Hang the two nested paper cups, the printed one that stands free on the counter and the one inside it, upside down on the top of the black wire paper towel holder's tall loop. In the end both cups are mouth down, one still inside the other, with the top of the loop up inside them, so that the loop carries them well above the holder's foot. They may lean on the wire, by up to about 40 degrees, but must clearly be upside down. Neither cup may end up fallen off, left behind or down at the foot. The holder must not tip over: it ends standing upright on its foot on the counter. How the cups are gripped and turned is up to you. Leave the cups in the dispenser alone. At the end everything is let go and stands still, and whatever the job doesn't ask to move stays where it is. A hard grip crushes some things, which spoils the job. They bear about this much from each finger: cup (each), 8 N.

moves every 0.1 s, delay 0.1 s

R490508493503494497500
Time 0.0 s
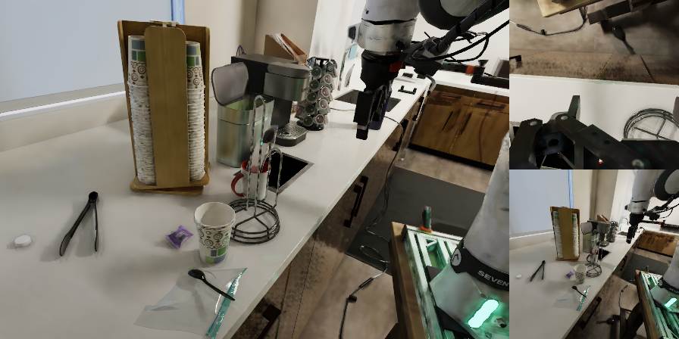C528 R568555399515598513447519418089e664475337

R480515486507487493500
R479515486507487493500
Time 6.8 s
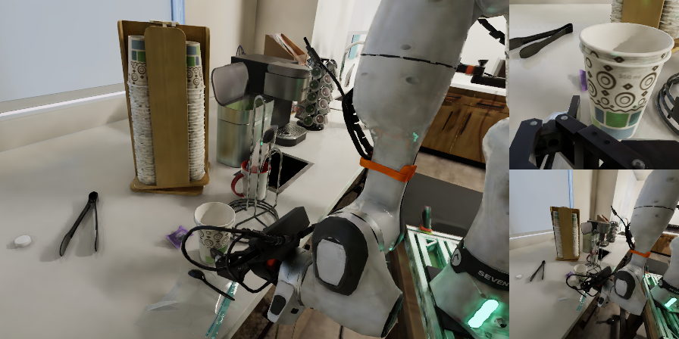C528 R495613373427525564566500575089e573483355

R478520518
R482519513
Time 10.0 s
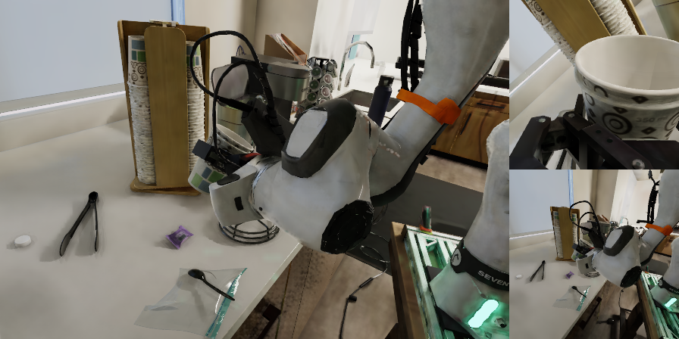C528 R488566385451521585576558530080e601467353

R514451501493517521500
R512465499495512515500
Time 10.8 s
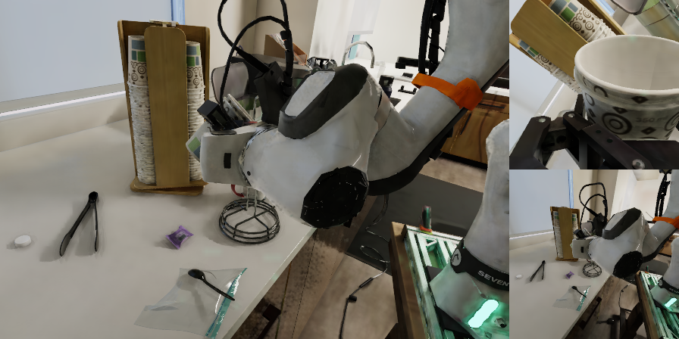C528 R490553386460517590566573515080e606466351

R505496498
R503497500
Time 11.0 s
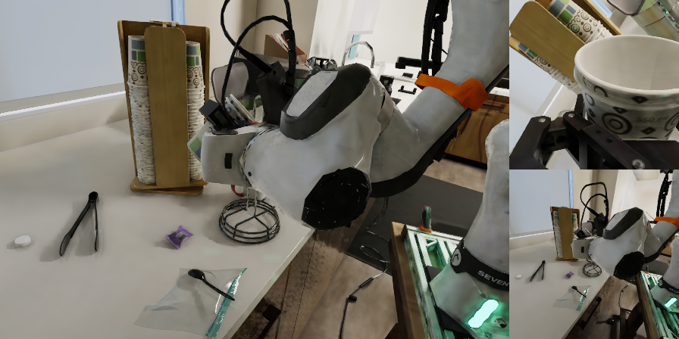C528 R490553385461518590566574514080e606466351

R502499502
R502500502
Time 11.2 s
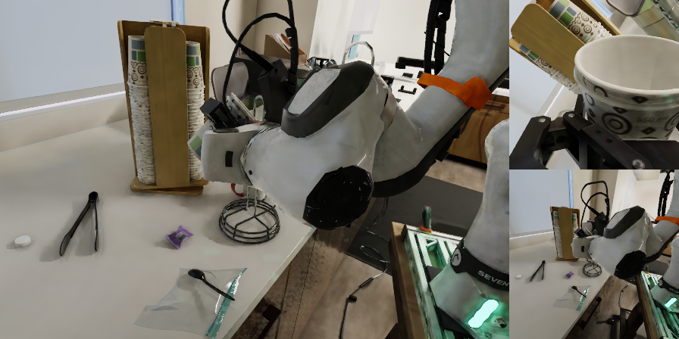C528 R491552385461517590565574514080e607466351

R502501501
hold
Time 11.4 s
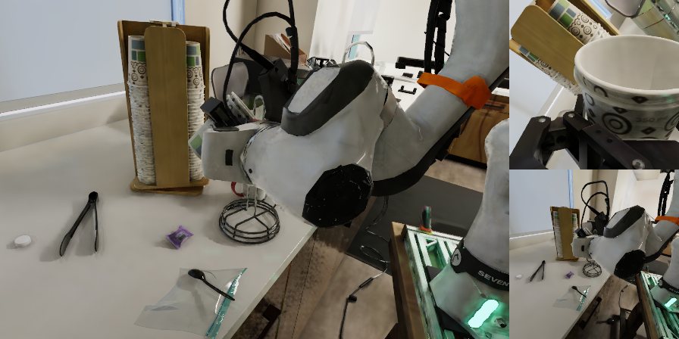C528 R491552385461517591565574514080e607466351

hold
hold
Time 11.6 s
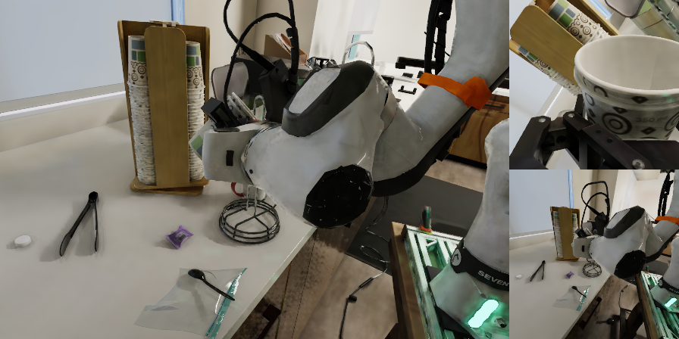C528 R491552385461517591566574514080e607466351

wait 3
R493498514499500507500
R487496528497500513500
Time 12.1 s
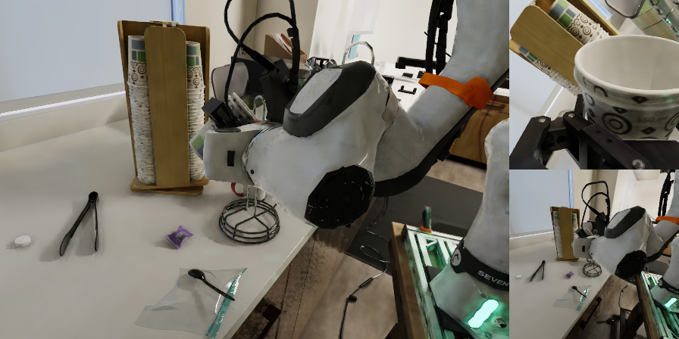C528 R491552386461517591565575513080e607465351

R485495531497500514500
R482496538497499517500
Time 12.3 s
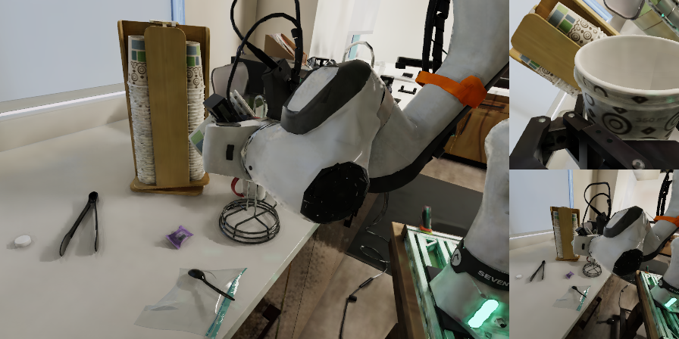C528 R491551389462516591560579512080e607465351

R480496540496499520500
R482498532497498516500
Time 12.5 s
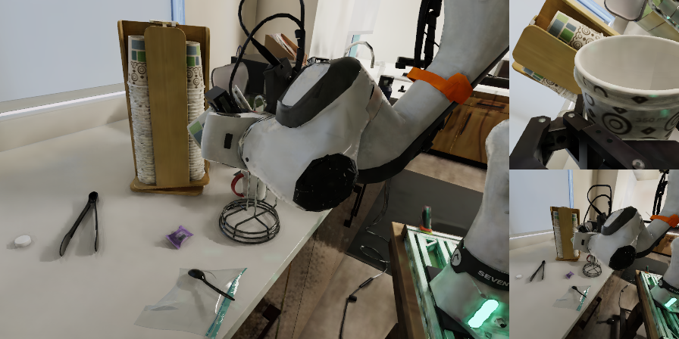C528 R489549395461513591553584510080e607465352

R484499531496498518500
R484500531496498521500
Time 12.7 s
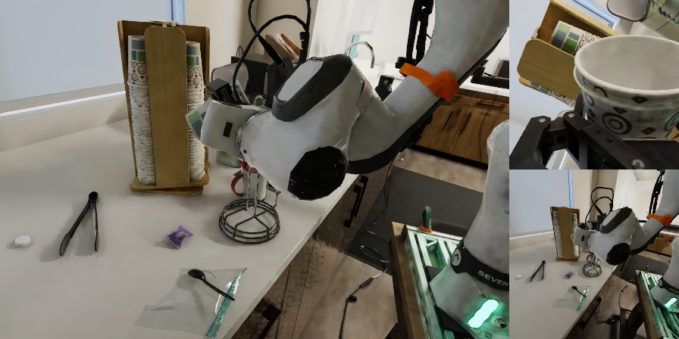C528 R488548400460511591545589509080e607465353

R487499530495498524500
R490500530494498524500
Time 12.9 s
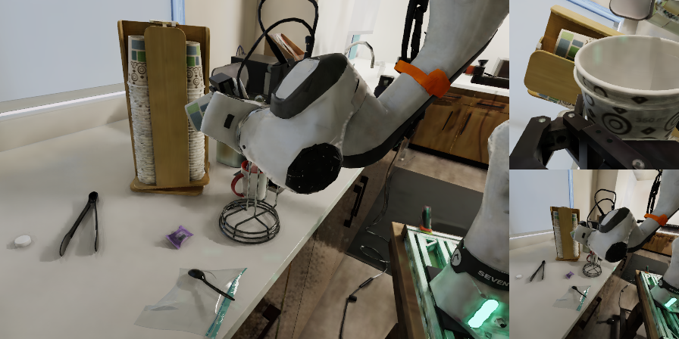C528 R487547403459508591537592508080e607465354

R494500522494498525500
R497498515494498525500
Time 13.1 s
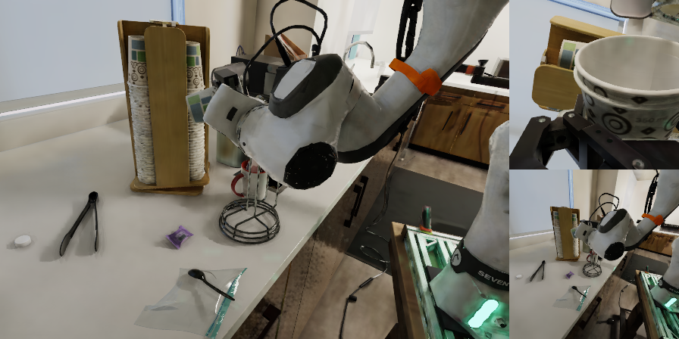C528 R486546408459505591525597506080e606466355

R500498509494497525500
R503495506495498526500
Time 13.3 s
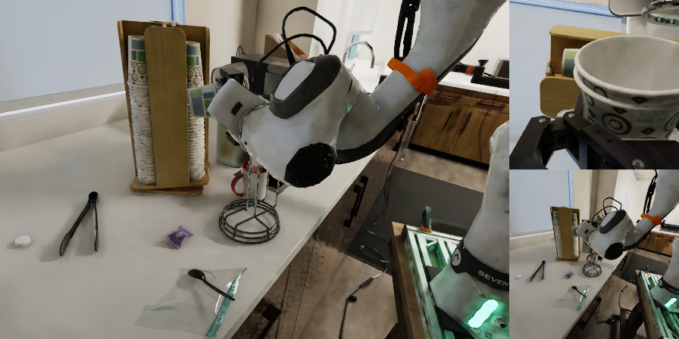C528 R487545411458503591508600501080e606466355

R507493506496498526500
R510491505497499526500
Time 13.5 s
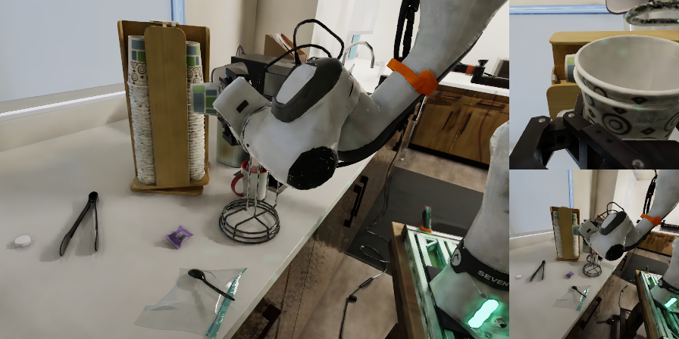C528 R487545412458501591498600498080e606466355

R511491504497498527500
R512491504497498527500
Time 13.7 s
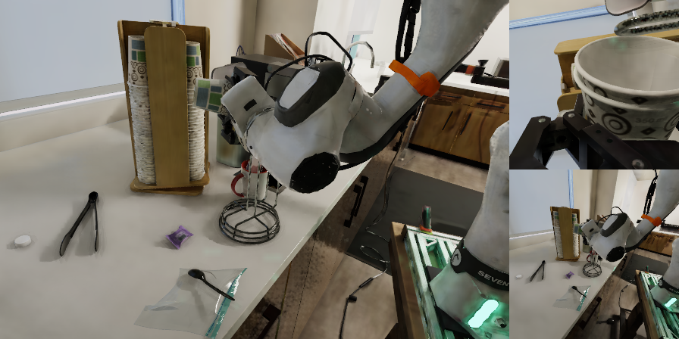C528 R489544413458497591481598494080e607465355

R512492502497498527500
R512493501497498526500
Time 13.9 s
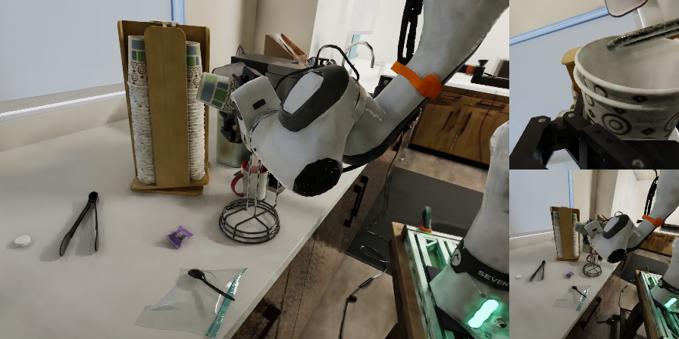C528 R491543414459494591468594492080e607465355

R512494500497498526500
R511494500498498526500
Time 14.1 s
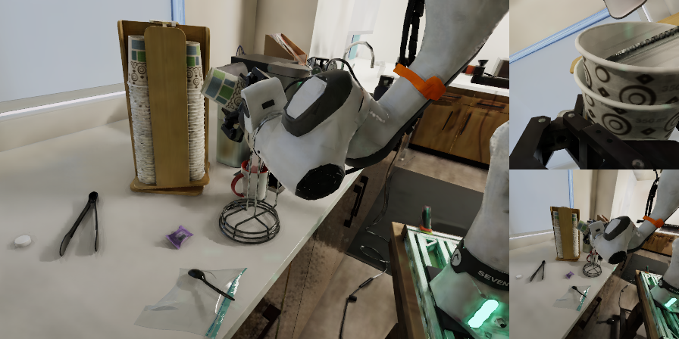C528 R494542414461491592455589489080e607465355

R511495500498498526500
R511497500497498526500
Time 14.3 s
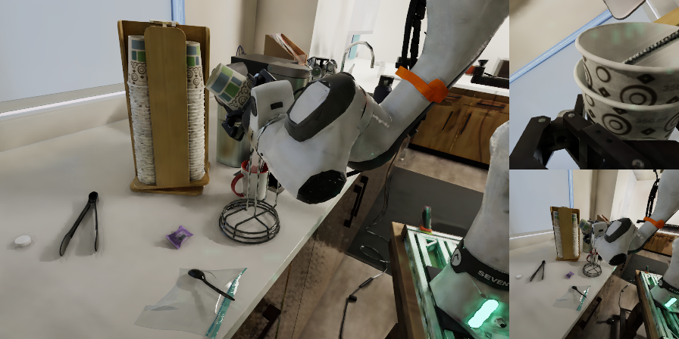C528 R496542415462489592446583488080e607465355

R510500499497498526500
R510503499497498526500
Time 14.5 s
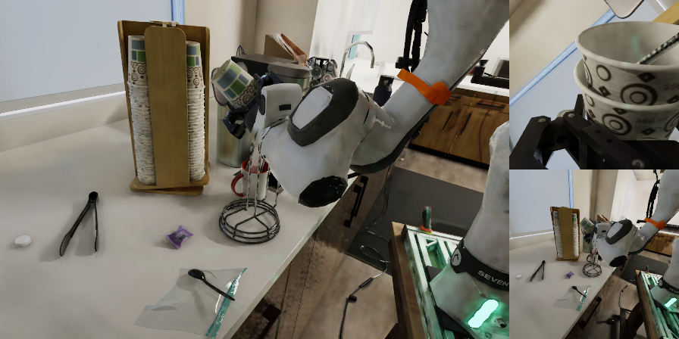C528 R499540415464485592432572486080e607465355

R510506500497498526500
R510510500496499526500
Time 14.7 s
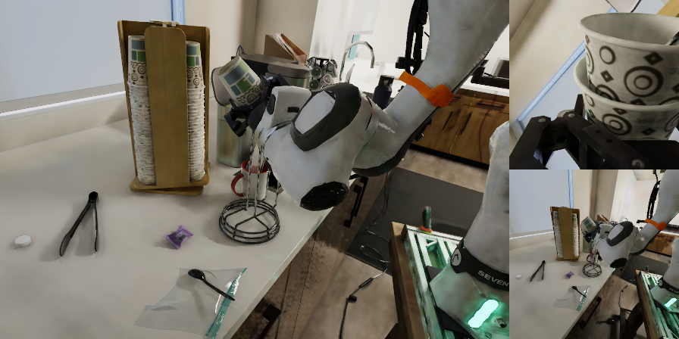C528 R501540416466482592423562484080e607465355

R510515500496500525500
R509518500495500525500
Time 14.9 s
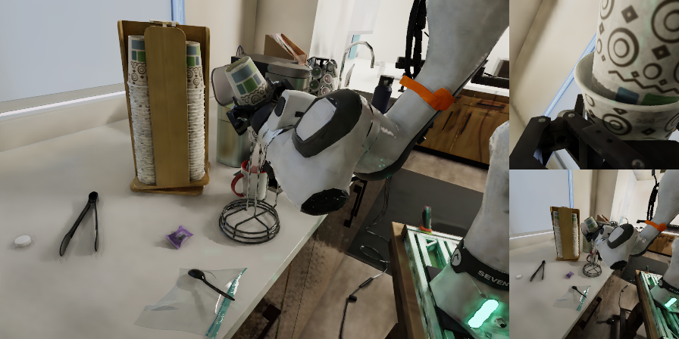C528 R503540416468480593415550482080e606466355

R506521499496500524500
R504520499496500521500
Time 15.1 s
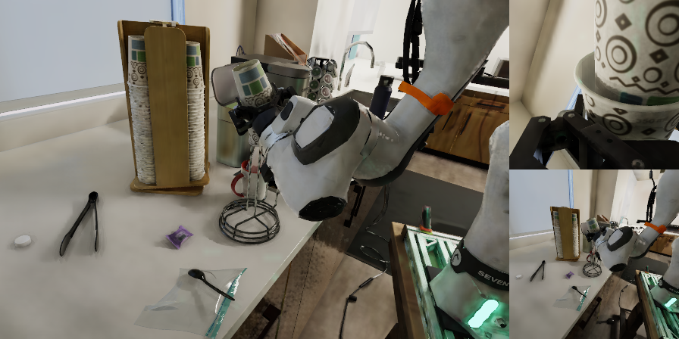C528 R505542417471479593411541481080e605466355

R502519499497500518500
R498514499498500512500
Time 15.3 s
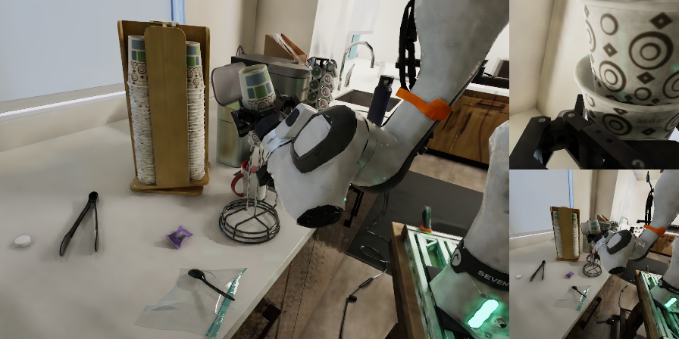C528 R507544417473477594406527480080e601467356

R496513499499500510500
R495512498499501510500
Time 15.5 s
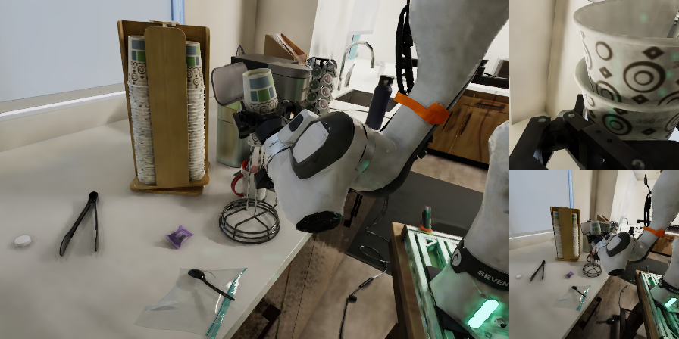C528 R508546417474477594404520479080e600468356

R495514498498501511500
R495515498498501511500
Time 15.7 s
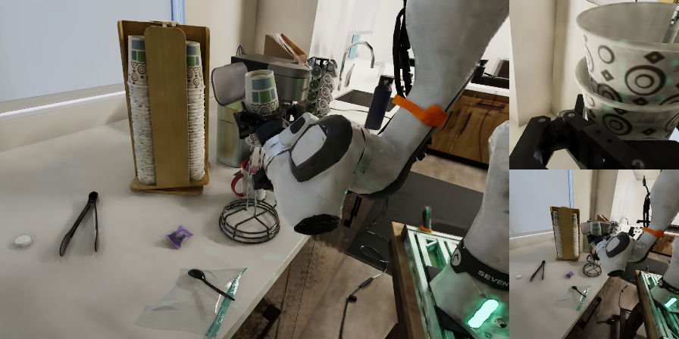C528 R509546417475476594404516479080e599468356

R494514498498501509500
R493511498499501506500
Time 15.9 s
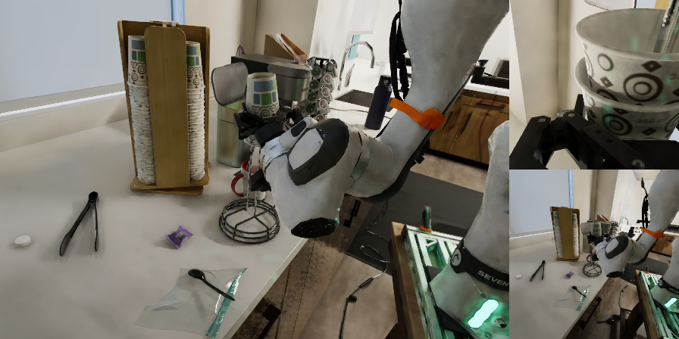C528 R509548417477476594403509479080e597469356

R493509498500501503500
R493507498
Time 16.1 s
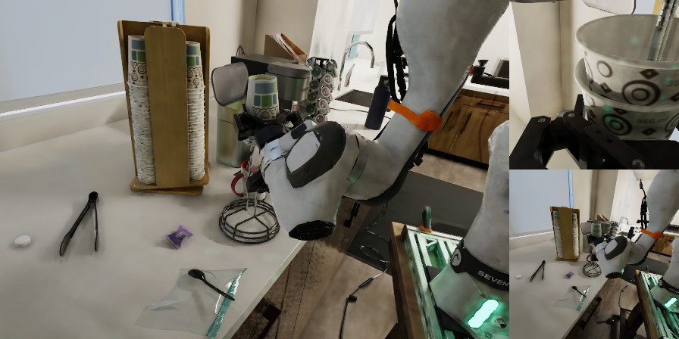C528 R509549417478476595402506479080e596469357

R493506498
R493506498
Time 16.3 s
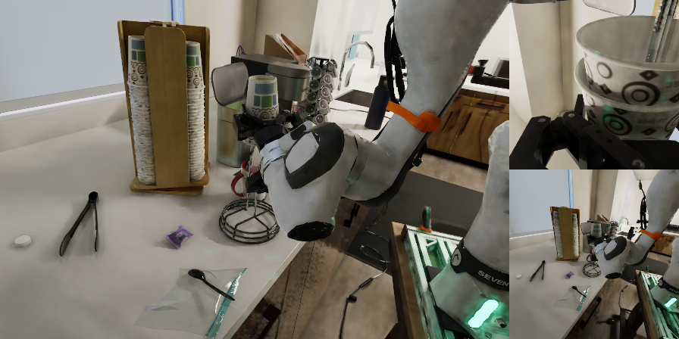C528 R509549417478476595402505479080e595469357

R493506498
R494506499
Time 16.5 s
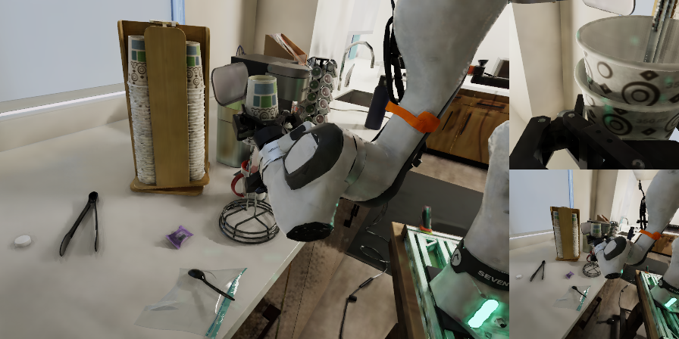C528 R509549417478476595402505479080e595469357

R496505500
R498503501
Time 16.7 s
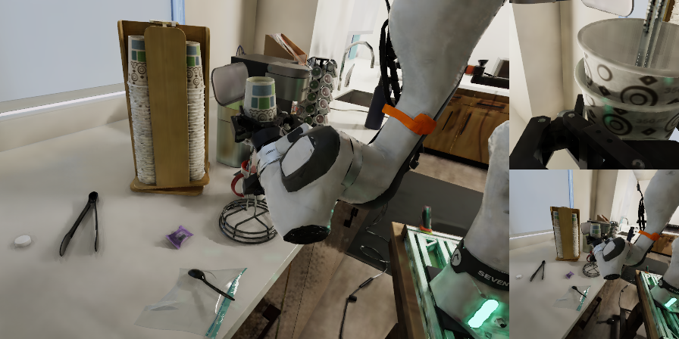C528 R508550416478476595402505479080e593470357

hold
hold
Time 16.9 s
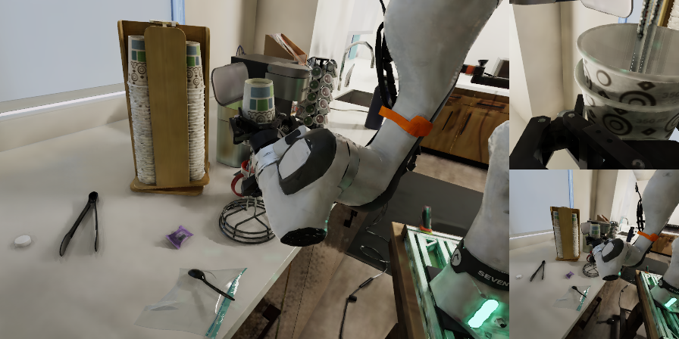C528 R507551416479476595402505479080e592471357

R502498501
R502498501
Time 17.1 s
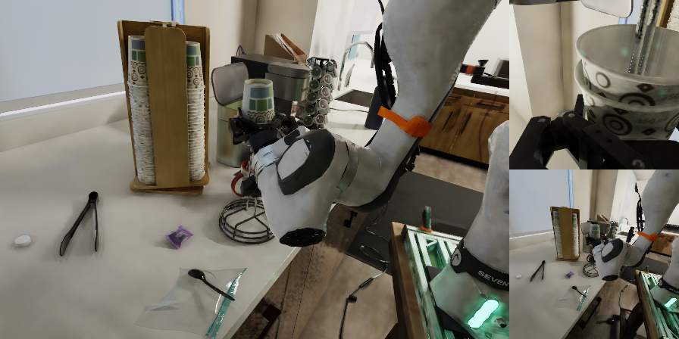C528 R507551416479476595402505480080e591471357

R502498501
R501498500
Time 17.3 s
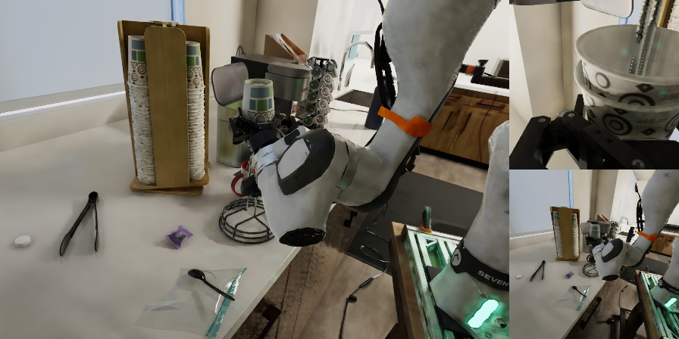C528 R507551417479476595402505480080e591471357

R501498500
R501498500
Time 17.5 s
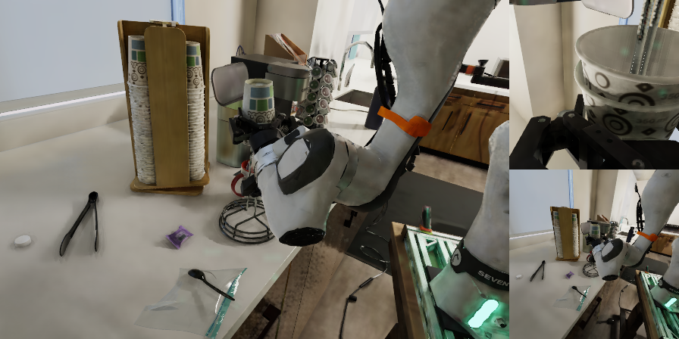C528 R507551417479476595402505480080e591471357

R501498500
R501498500
R501498500500499500509
R501499500500499500509
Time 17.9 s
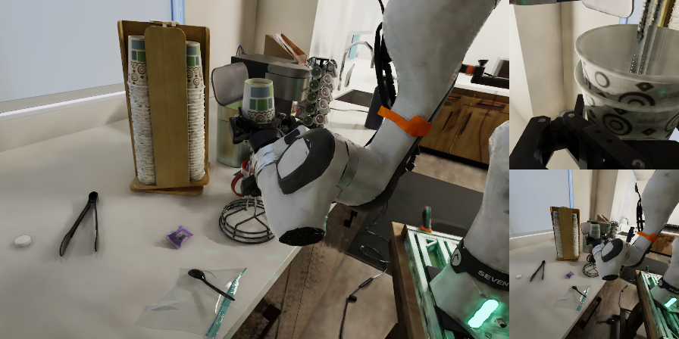C528 R507551417479476595402505480081e592471357

R501500500500499500507
hold
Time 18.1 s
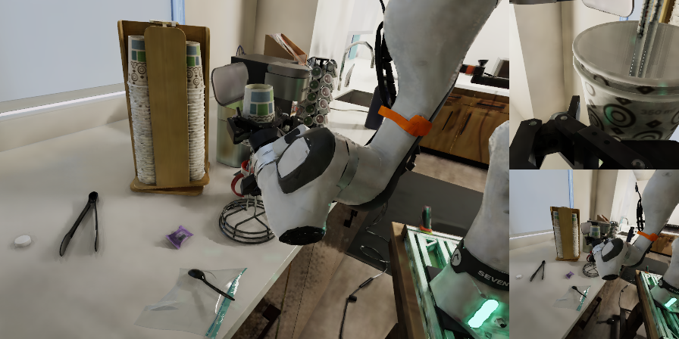C528 R507550417479476595402505480089e592471357

hold
hold
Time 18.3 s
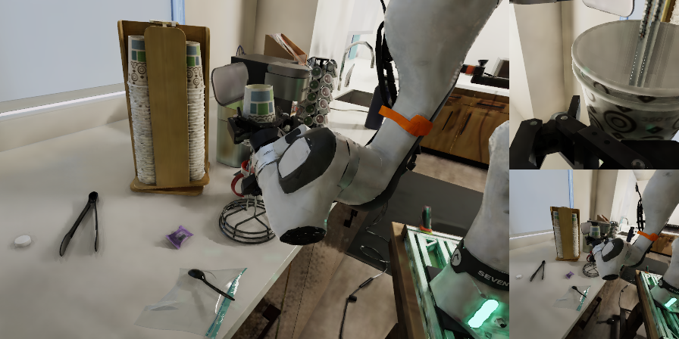C528 R508550417479475595402505480089e592471357

hold
hold
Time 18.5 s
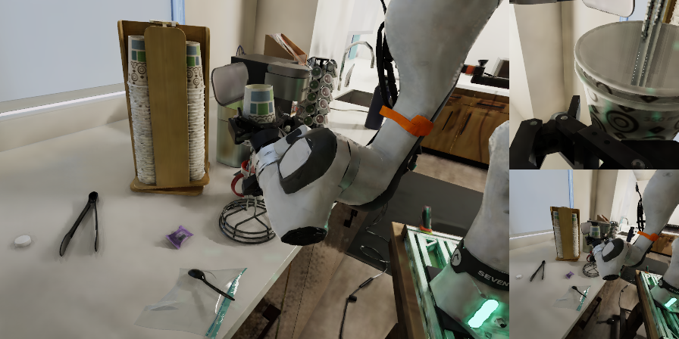C528 R508551417479475595402505480089e592471357

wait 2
R501499487
R503497474
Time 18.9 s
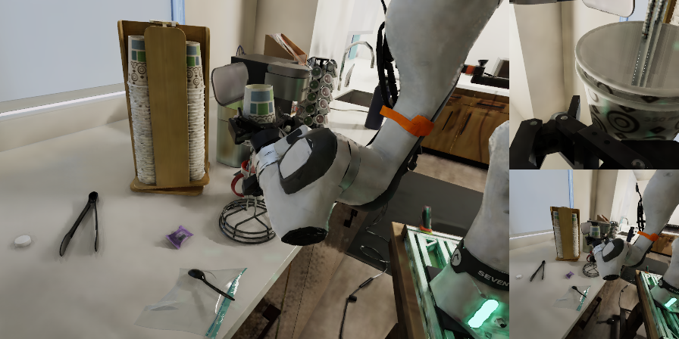C528 R508551417479475595402505480089e592471357

R506496465
R510495463
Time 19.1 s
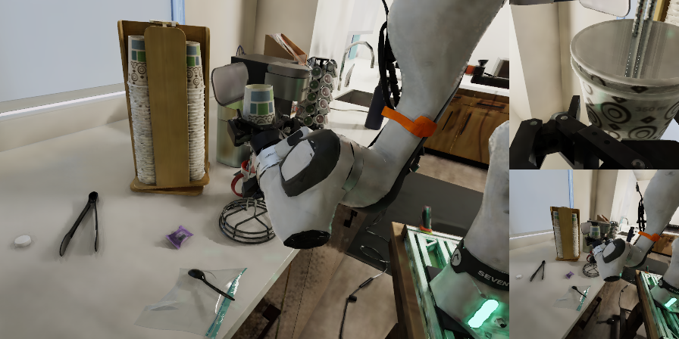C528 R507551413477476594403505478089e593470356

R511494466
R510494478
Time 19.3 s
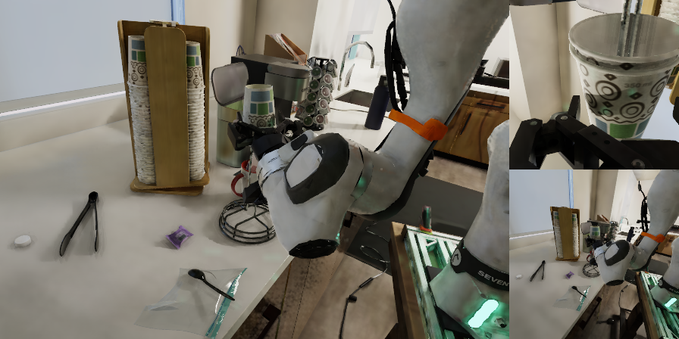C528 R508550408476477594403504477089e593470355

R509495483501503499500
R509495486501503499500
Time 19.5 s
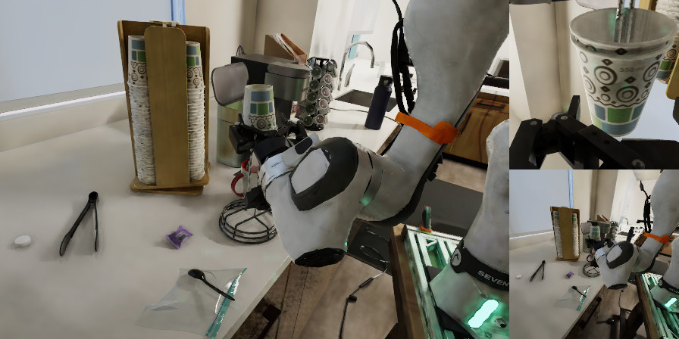C528 R509550405476477594403504476089e594470354

R508495485501503499500
R508495485502503498500
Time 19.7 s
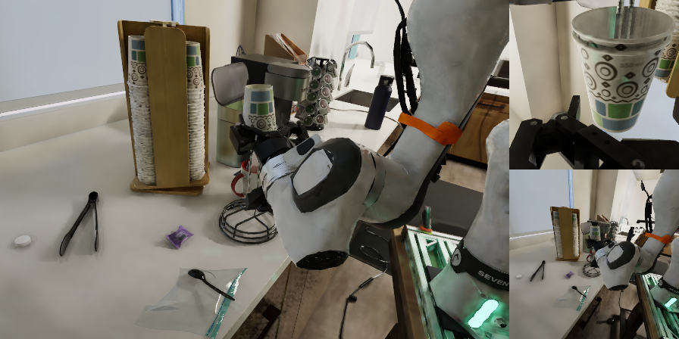C528 R509550403476477594403503476089e594470353

R508495486502503498500
R507496487502503498500
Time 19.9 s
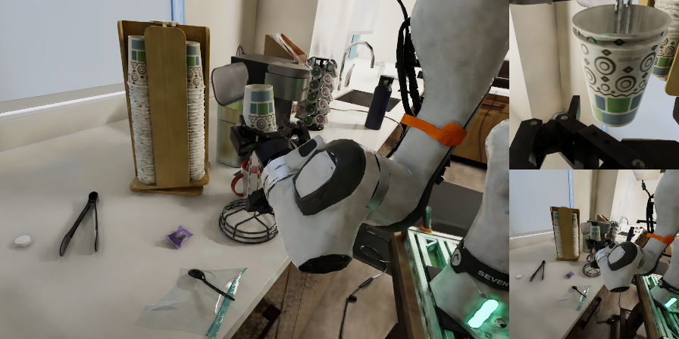C528 R510550401476477594403503476089e595469353

R507496487502503498500
R507496487502503498500
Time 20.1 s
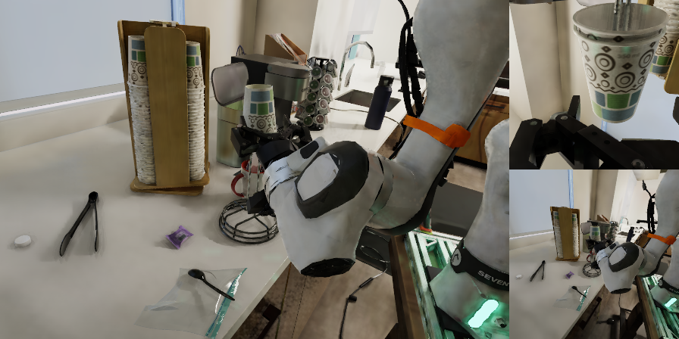C528 R510550399476477594403503476089e595469352

R506496490502503498500
R506496493502504498500
